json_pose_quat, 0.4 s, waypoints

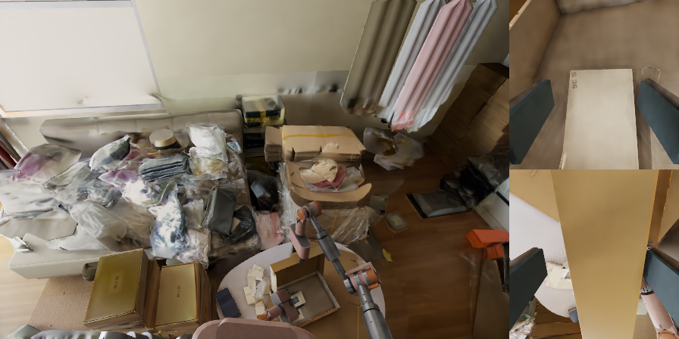R 502 -179 274, -18 -6 -98, -91 -36 19, 71. L 380 -203 49, 51 -63 -59, -84 -51 -19, 62. Camera -60 5 1428, 70 4 -71, 7 -100 1
{"right": {"position": [0.502, -0.179, 0.274], "rotation": [0.078, 0.822, -0.560, -0.058], "gripper": 0.071}, "left": {"position": [0.380, -0.203, 0.049], "rotation": [0.146, 0.754, -0.474, 0.431], "gripper": 0.062}}

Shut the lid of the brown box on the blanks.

{"right": {"position": [0.506, -0.180, 0.276], "rotation": [0.074, 0.821, -0.563, -0.057], "gripper": 0.072}, "left": {"position": [0.378, -0.202, 0.052], "rotation": [0.148, 0.756, -0.474, 0.428], "gripper": 0.061}}
